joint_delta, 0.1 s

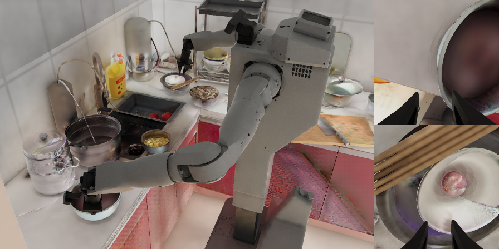R joints -65 -69 79 70 16 34 59, 635 -567 319, 18 10 -98, 78 59 20, 26. L joints 72 90 -94 -83 132 54 -19, 485 660 337, 26 -20 -94, 46 -83 31, 36. Camera -241 1476 1434, 31 -76 -56, -93 -38 0

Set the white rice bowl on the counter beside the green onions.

R508461501541537516455495 L506544505455502478493501
